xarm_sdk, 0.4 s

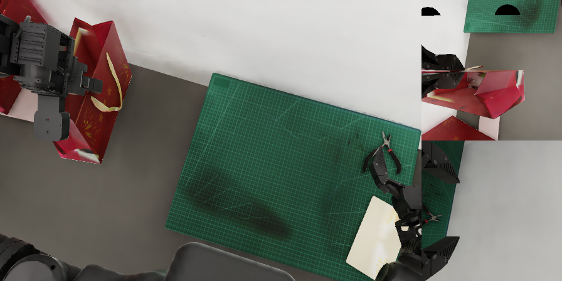R 476 -341 127, 92 27 -30, 27 -96 -3, 108. L 357 360 254, 25 -1 -97, -16 99 -5, 2. Camera 154 35 1016, 21 7 -98, 30 -95 0
right.set_servo_cartesian([475.9, -341.2, 127.0, -174.7, -72.7, 10.9])
right.set_gripper_position(850)
left.set_servo_cartesian([356.8, 360.1, 254.2, -177.0, 14.3, -170.0])
left.set_gripper_position(19)

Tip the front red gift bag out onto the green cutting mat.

left.set_servo_cartesian([356.7, 305.4, 270.6, -176.8, 6.6, -161.9])
left.set_gripper_position(0)
